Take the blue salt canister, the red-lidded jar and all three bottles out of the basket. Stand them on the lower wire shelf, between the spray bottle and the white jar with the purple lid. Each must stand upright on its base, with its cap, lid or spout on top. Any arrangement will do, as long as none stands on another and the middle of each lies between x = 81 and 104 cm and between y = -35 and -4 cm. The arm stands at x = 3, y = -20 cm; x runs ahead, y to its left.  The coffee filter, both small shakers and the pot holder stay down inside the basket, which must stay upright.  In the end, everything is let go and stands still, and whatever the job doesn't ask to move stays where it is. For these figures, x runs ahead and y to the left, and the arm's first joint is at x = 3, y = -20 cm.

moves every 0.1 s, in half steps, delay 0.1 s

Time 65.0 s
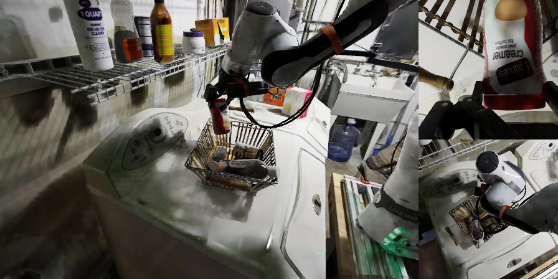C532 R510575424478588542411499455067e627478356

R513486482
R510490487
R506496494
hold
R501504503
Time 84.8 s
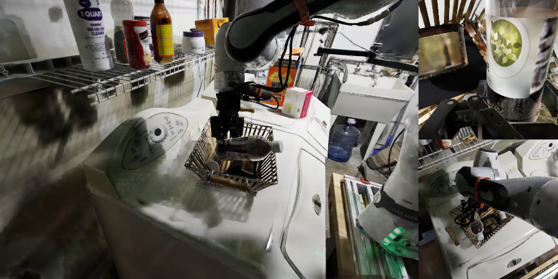C532 R517589370503590456435469430059e616481358

hold
hold
hold
hold
hold
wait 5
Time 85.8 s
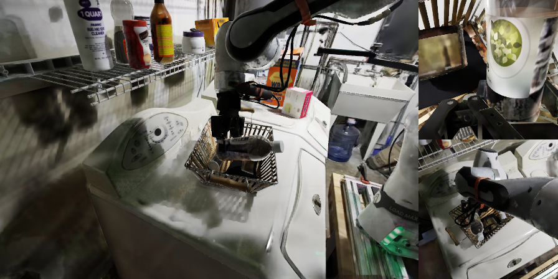C532 R517589369503590456435469430059e617481358

hold
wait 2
R497480505495510501490
R497460510488522505490
R495434516478534506490
R499418522472542509490
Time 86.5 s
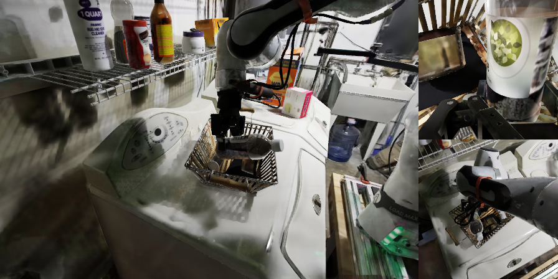C532 R516587370500589455432467434059e618481358

R502410529467546509490
R503410532467548509490
R501414535465548508490
R498418536465548508490
R497422542465548508490
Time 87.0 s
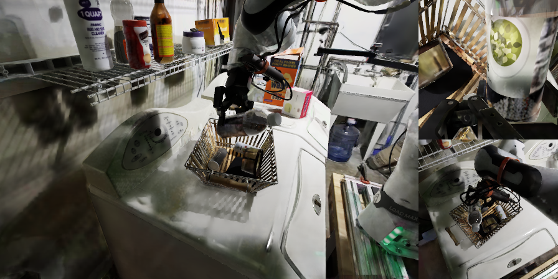C532 R516572376481580443420454462059e626479358

R494426547465548508490
R493428552465548508490
R491428555465548508490
R489430558464548510490
R488430560464548510490
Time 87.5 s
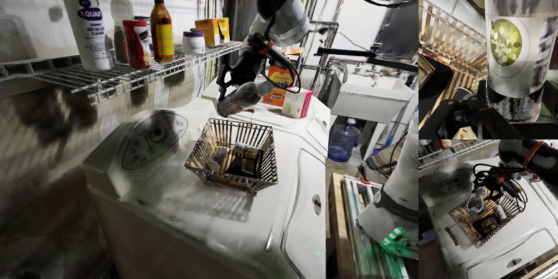C532 R515559386459567438416445496059e632478358

R486432564464548510490
R484434567464548510490
R482438571464550510490
R480440574465550508490
R477444579467552509490
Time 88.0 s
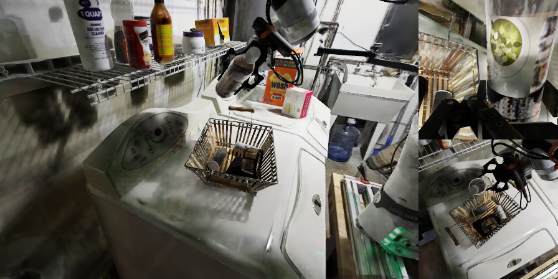C532 R513547397438552441423444530059e636477357

R475446580467552509490
R474448582467552509490
R473450583467552509490
R472452585467552509490
R472454588467552509490
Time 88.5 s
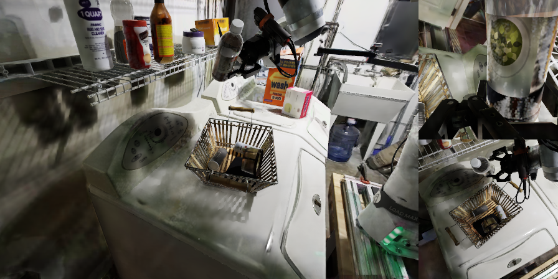C532 R508538410420538454440449561059e639477357

R470456589467552509490
R469458590467552509490
R464460590467552509490
R461462588467550509490
R454464584467550509490
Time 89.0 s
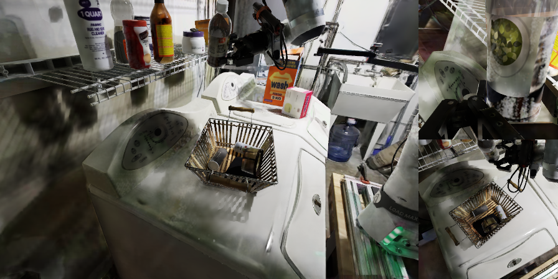C532 R504531424407527474465460585059e639477357

R447464585467550509490
R438468587467550509490
R433472588467550509490
R426480591468550507490
R422486591466550506490
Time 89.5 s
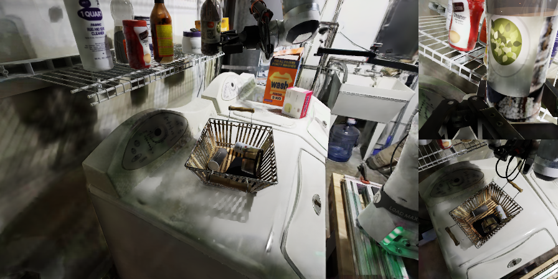C532 R497524437402518498494477597059e636477357

R413490591466550506490
R406492591468550507490
R421498572476536505490
R416504569485526503490
R411510571487520502490
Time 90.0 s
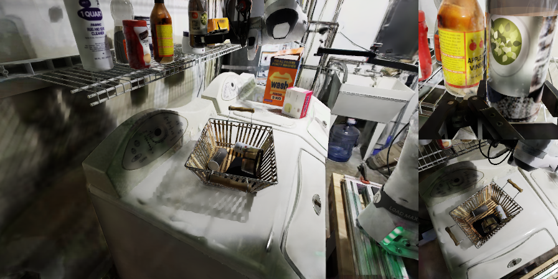C532 R486521447403515521520494598059e626479360

R404510574490518501490
R416510562493514500490
R428530553496512500490
R443542543496510500490
R455546538498508499490
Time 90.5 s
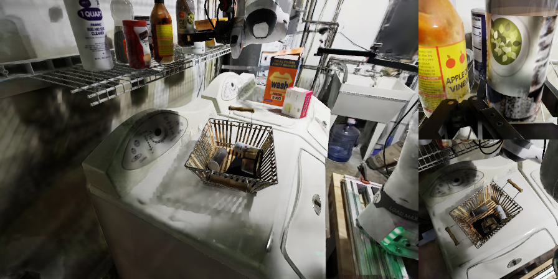C532 R475522454405516525525499597059e616483365

R465546533500508500490
R474542529503506499490
R480536523504506500490
R483528522504504500490
R485524522504504500490
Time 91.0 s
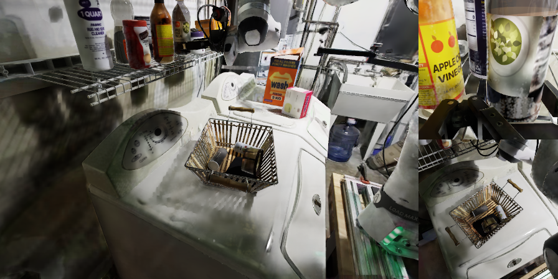C532 R472529456405517527527501596059e611485367

R486524520
R486526520
R487528518
R487524518
R487518518
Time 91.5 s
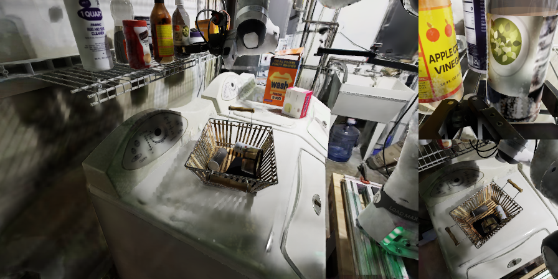C532 R471532456405517528528501596059e610486368

R490512517
R490512517
R490512517
R490512517
R490512517
R491512516
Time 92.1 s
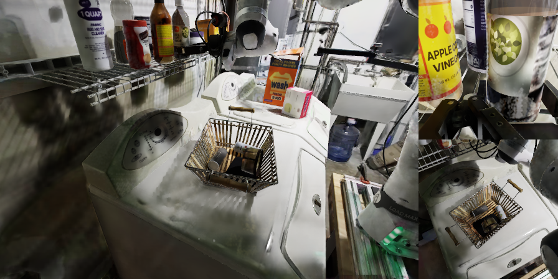C532 R471532457405516528528500596059e609486368

R493512512
R497512510
R500512504
R501512503
R502512501
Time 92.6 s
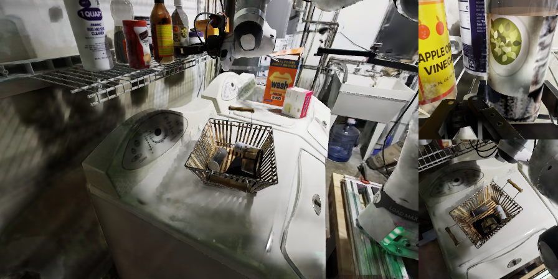C532 R470532458405515528528499596059e608487369

R503512499
R503512499
R503512499
R503512499
R503512499
R503512499
R503512499
R503506499
R501500498500500500490
R500500500500500500519
R500500500500500500519
R500500500500500500519
R501494498499500502513
